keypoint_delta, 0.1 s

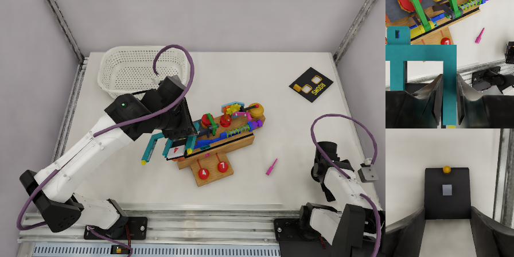R 479 939 313, 72 69 4, 6 0 -100, 62. L -11 683 390, 42 78 46, 88 -47 0, 18. Camera 958, -1 86 50, 100 1 0

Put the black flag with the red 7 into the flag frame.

R500500500501500487499500513 L470528485438523516458491528
